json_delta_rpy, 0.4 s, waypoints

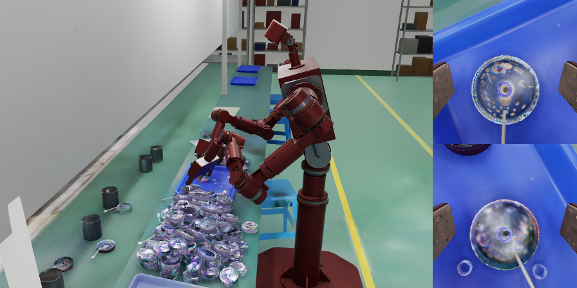R 433 -18 46, 30 42 -85, 86 -50 6, 74. L 453 97 48, 48 -21 -85, -45 -89 -4, 74. Camera 122 1766 844, 13 -93 -34, -99 -14 0

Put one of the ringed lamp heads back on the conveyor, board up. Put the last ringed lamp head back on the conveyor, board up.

{"right": {"position": {"x": -3.5, "y": -4.2, "z": -6.1}, "rotation": {"roll": 4.0, "pitch": -1.4, "yaw": -1.2}, "grip": 1.00}, "left": {"position": {"x": -4.0, "y": 0.1, "z": -3.0}, "rotation": {"roll": -2.4, "pitch": -3.9, "yaw": 3.7}}}
